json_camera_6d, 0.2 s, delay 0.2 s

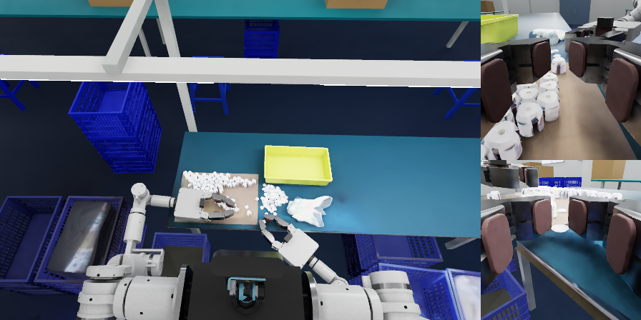R 111 296 1363, -72 -55 42, 70 -58 43, 23. L -34 244 1362, 99 10 2, -8 85 -52, 26. Camera 1332, -1 -55 -83
{"right": {"position": [0.111, 0.296, 1.363], "rotation": [-0.010, -0.601, -0.799, 0.696, -0.578, 0.426], "gripper": 0.023}, "left": {"position": [-0.034, 0.244, 1.362], "rotation": [0.074, -0.516, -0.854, -0.076, 0.851, -0.520], "gripper": 0.026}}

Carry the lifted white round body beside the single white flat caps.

{"right": {"position": [0.111, 0.300, 1.374], "rotation": [-0.011, -0.598, -0.801, 0.700, -0.577, 0.421], "gripper": 0.041}, "left": {"position": [-0.035, 0.246, 1.363], "rotation": [0.075, -0.516, -0.853, -0.081, 0.850, -0.521], "gripper": 0.025}}
